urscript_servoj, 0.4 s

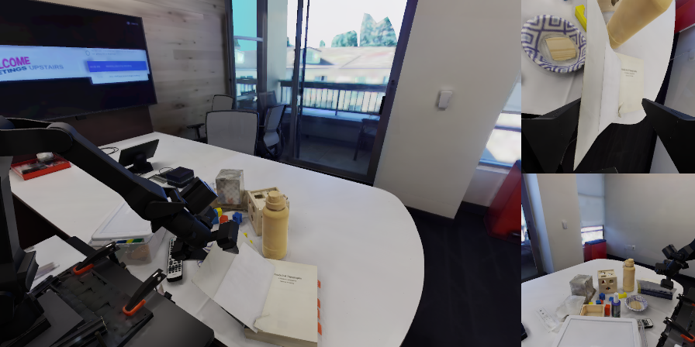R joints -31 104 48 -1 2 -53, 340 -213 191, 44 -31 -84, 26 -85 46, 86. Camera -11 -532 648, 79 44 -43, 49 -87 -1
servoj([-0.5417, 1.8135, 0.8412, -0.0256, 0.0405, -0.9305])
rq_move(0)

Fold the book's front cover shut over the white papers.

servoj([-0.6016, 1.8025, 0.9115, -0.1048, 0.0017, -0.9817])
